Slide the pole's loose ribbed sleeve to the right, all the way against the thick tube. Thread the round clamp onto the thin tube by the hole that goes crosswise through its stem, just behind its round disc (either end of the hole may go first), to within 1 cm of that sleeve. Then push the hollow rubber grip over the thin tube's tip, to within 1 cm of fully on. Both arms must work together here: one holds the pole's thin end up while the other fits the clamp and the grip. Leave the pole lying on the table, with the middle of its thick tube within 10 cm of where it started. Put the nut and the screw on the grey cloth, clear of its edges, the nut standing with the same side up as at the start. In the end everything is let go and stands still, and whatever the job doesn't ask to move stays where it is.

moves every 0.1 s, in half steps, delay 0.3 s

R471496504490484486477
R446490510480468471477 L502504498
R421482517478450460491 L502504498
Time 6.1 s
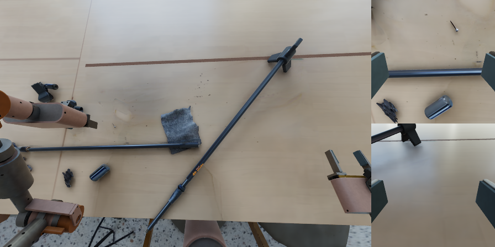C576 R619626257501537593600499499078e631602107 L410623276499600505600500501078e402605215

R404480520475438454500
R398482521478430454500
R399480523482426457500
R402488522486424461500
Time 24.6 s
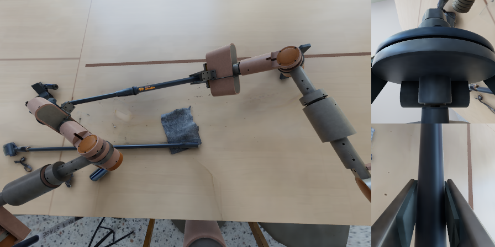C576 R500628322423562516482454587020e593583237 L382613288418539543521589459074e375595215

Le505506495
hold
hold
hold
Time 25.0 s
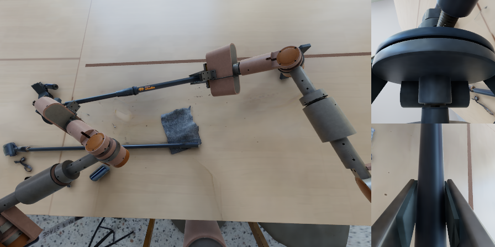C576 R500628322423562516482454587020e593583237 L385615289418539542521589459074e380598214

L504500499
L508500499
L516500500
L522502503e536524489
L519502505e539528486
L516504502
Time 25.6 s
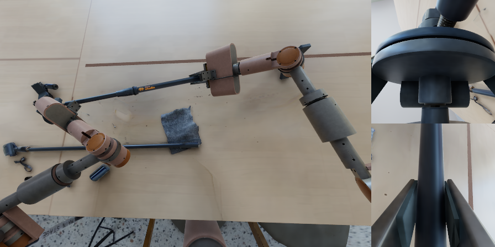C576 R500628322423562516482454587020e593583237 L386615288418539542522589459074e381599214

L508502501
hold
hold
hold
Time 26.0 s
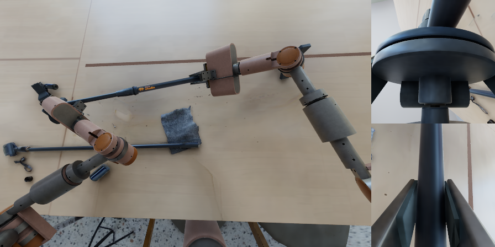C576 R500628322423562516482454587020e593583237 L390615289418539542521589459074e386603212

L500498500
L502496500
L508498501
L516500504e525514494
L533502509e543516498
L547504511
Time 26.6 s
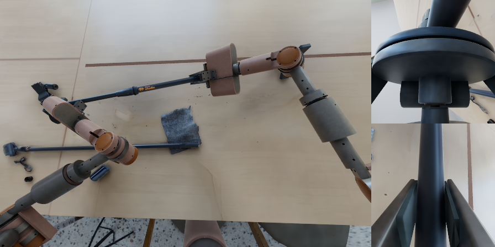C576 R500628322423562516482454587020e593583237 L390615289418539542521589459074e388603213

L563506513
L572506517
L576506519e579508512
L576506519e582506508
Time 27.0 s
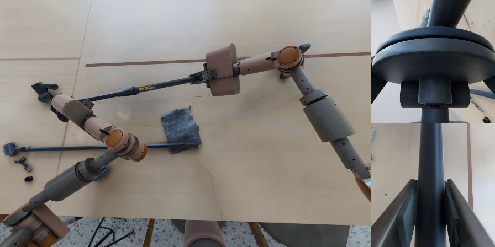C576 R500628322423562516482454587020e593583237 L397616291418539542521589459074e396605213

L576508517
L578508518
L576506519
L576506519
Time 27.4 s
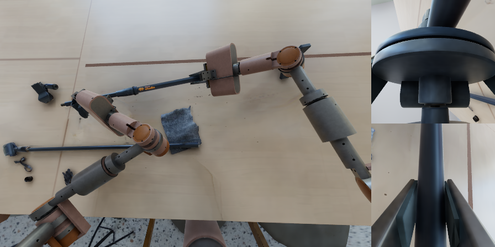C576 R500628322423562516482454587020e593583237 L412617295418539542521589459074e410606217

L562504515
L547504511
L531504507
L522502503
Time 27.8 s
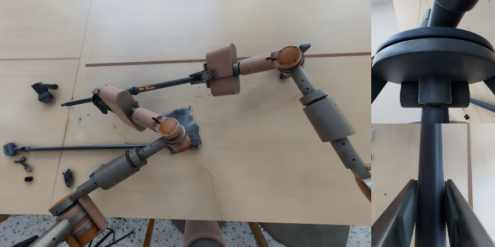C576 R500628322423562516481454587020e593583237 L427619298418539542522589459074e424603220

L512500502
L506500501
hold
hold
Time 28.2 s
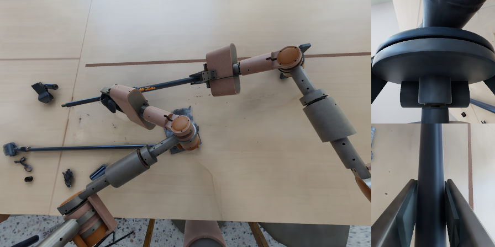C576 R500628322423562516481454587020e594583237 L432619299417539541521589459074e429602221

L500500500500502500514
L498498500500500500505
L510492487
L518486474
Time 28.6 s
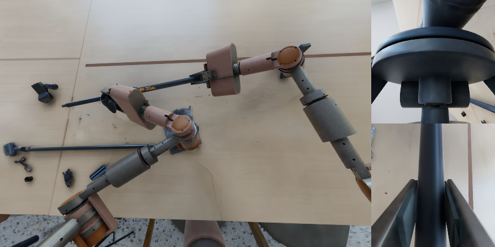C576 R500628322423562516481454587020e594583237 L432619299417539541521589459074e430602221

L527476457
L528472446
L518476432507496491500
L509482425517490482500
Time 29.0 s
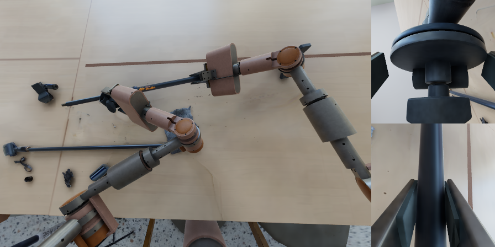C576 R500628323423562516481454587020e594583237 L435616296418539542521589460078e431602220

L491502426536472465500
L476522432552456451500
L467532434554448447500
L467534434552446449500
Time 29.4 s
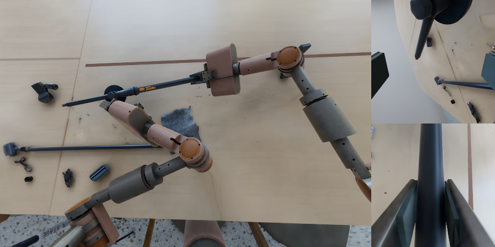C576 R500629323423562516481454587020e594583237 L439612285419541542528590466078e432605217

L467534434550442451500e494526448
L468534432549440453500e487524454
L469530437547438456500
L469532439545434458500
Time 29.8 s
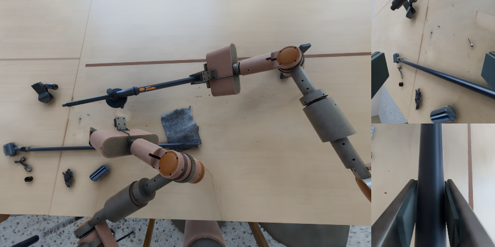C576 R500629323423562516481454587020e594583237 L433618270424557531565572526078e434613202

L472530441542430460500e505514454
L474528444542428462500e499512464
L475524450538428465500
L475526448535422467500
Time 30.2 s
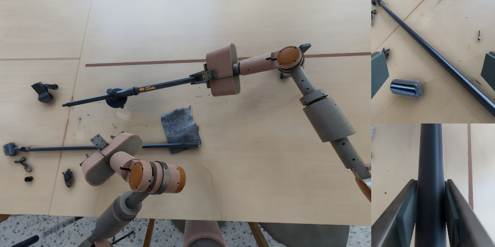C576 R500629323423562516481454587020e594583237 L428624258433571520556531577078e435617191

L478526446535418469500e517504464
L476526446532418472500e500506472
L473524448528420476500
L475526448526416478500
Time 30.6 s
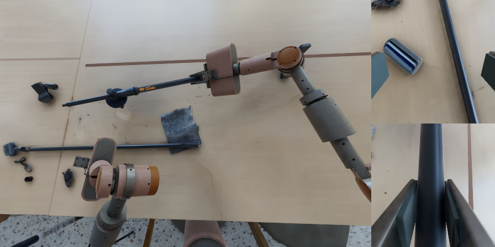C576 R500629323423562516481454587020e594583237 L423628248444583508507495600078e439618183

L480520457517430482500e490504488
L483516467512448488500e487504494
L488508484507474495500
L497502493500494498500
